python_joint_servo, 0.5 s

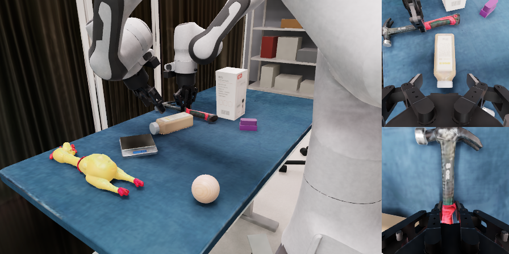R joints -15 41 23 -107 -25 143 -21, 626 -172 26, 0 0 -100, -1 -100 0, 24. L joints 24 40 -39 -108 -10 137 58, 596 37 97, -13 -49 -86, -97 25 0, 85. Camera -26 668 390, 55 -74 -38, -80 -60 0
right.servo_j([-0.268, 0.707, 0.404, -1.869, -0.434, 2.488, -0.371])
right.gripper.move(0.024)
left.servo_j([0.416, 0.694, -0.674, -1.882, -0.172, 2.389, 1.018])
left.gripper.move(0.085)

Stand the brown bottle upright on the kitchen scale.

right.servo_j([-0.279, 0.683, 0.419, -1.870, -0.417, 2.462, -0.384])
right.gripper.move(0.055)
left.servo_j([0.317, 0.796, -0.618, -1.862, -0.159, 2.494, 1.006])
